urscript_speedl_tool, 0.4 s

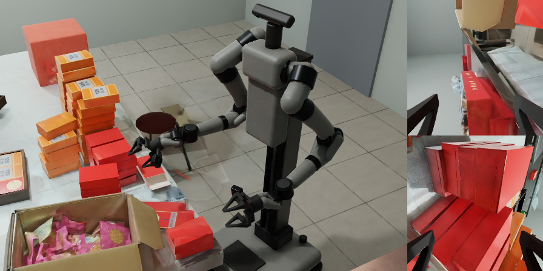R -277 1179 1548, -80 58 -13, -56 -81 -16, 89. L 83 1163 1190, -89 17 -43, 16 98 8, 78. Base. Camera 1369, 0 56 83, 100 0 0

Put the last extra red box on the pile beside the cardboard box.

halt
